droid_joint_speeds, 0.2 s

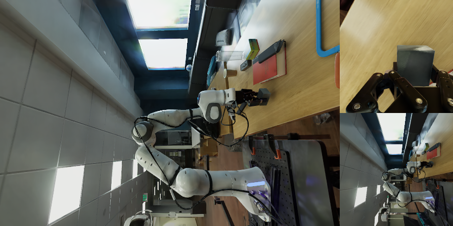R joints 21 33 -8 -142 33 174 29, 433 55 51, 0 0 -100, 74 67 0, 58. Camera 193 -828 516, 18 98 4, 0 4 -100

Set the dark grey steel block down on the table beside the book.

[-0.10, 0.15, 0.10, 0.08, 0.05, 0.09, -0.05, 0.79]
